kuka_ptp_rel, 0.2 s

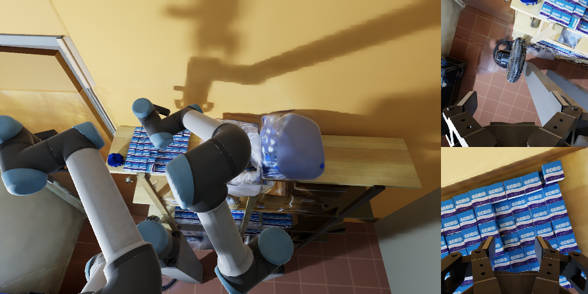R joints -143 -58 93 -135 -98 54, 492 283 125, 22 0 -98, -30 -95 -6, 48. L joints -143 -117 116 -90 -91 18, 163 498 355, 3 0 -100, 33 -95 0, 85. Camera -151 -36 1126, 51 3 -86, 5 -100 0

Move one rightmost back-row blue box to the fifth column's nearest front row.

R: PTP_REL {A1 -1.55, A2 1.63, A3 -0.69, A4 -0.47, A5 0.67, A6 10.96}
R: GRIP(47.8)
